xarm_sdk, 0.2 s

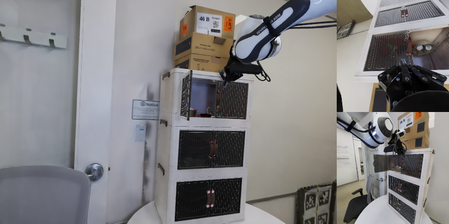R 732 -221 761, 64 -35 -68, 47 88 0, 0. Camera 111 561 629, 82 -57 -3, -57 -82 5
arm.set_servo_cartesian([731.8, -220.6, 761.0, -179.7, 46.8, 151.9])
arm.set_gripper_position(0)

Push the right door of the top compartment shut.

arm.set_servo_cartesian([736.7, -214.3, 761.0, -180.2, 46.9, 151.6])
